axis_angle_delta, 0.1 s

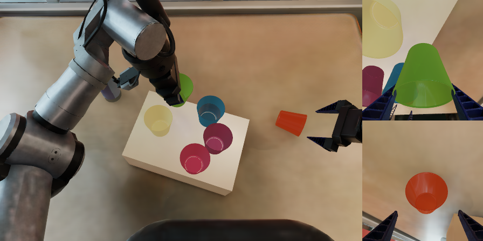R 433 -426 95, 36 35 -86, -89 40 -21, 88. L 488 4 246, 9 -26 -96, 99 11 6, 78. Camera 147 3 850, 38 -1 -93, -2 -100 0

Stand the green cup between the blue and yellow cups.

right position: 0.0 0.0 0.0; rotation: -0.46 -0.24 0.85 0.1
left position: -0.6 -0.4 -0.9; rotation: -0.65 0.49 0.59 2.6; gripper: 3.7
